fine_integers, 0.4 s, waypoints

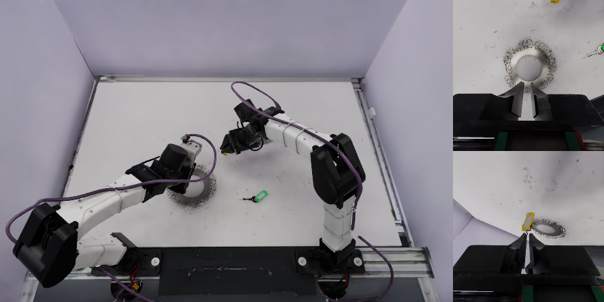R 350 9 97, 20 37 -91, -89 -31 -33, 4. L 235 140 82, 53 -27 -81, -45 -89 0, 15. Camera -172 9 946, 52 0 -86, -1 -100 0
35020,851,9718,-22456,15108,544,357,23488,14049,8203,27758,-6663,9076,1469

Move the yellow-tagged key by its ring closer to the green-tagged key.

35028,1312,8480,-23632,17146,-1224,0,22073,15016,7382,27809,-7299,8508,1394
